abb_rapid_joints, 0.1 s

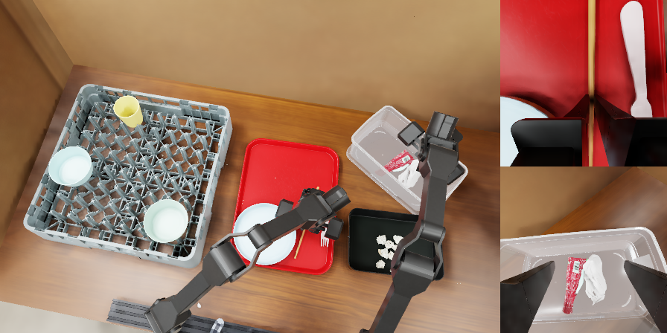R joints -9 136 128 -48 14 28, 579 -381 157, 49 -33 -80, -64 -77 -8, 86. L joints -45 134 103 -50 -6 -35, 349 -79 18, 18 -3 -98, -17 -99 0, 4. Camera 22 31 1158, 38 7 -92, 19 -98 0
T_ROB_R: MoveAbsJ [-9.0,136.1,127.8,-47.9,14.4,28.0], vmax, fine, tool0;
T_ROB_R: g_MoveTo 85.5;
T_ROB_L: MoveAbsJ [-45.4,134.3,102.7,-49.8,-6.0,-35.2], vmax, fine, tool0;
T_ROB_L: g_MoveTo 4.2;

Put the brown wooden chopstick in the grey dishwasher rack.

T_ROB_R: g_MoveTo 85.7;
T_ROB_L: MoveAbsJ [-45.3,132.5,105.1,-54.0,-5.9,-35.1], vmax, fine, tool0;
T_ROB_L: g_MoveTo 0.0;
